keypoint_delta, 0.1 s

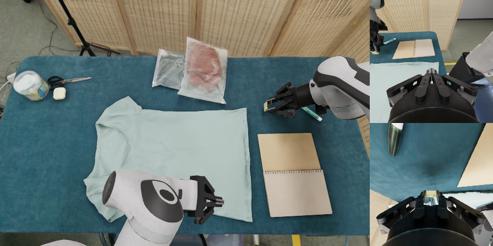R 328 798 384, -64 77 7, -12 -2 -99, 29. L 95 710 37, 76 65 -5, -7 0 -100, 1. Camera 853, 0 93 36, 100 0 0

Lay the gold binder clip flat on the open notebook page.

R485465467539529465544528523 L500500500501500504500500495
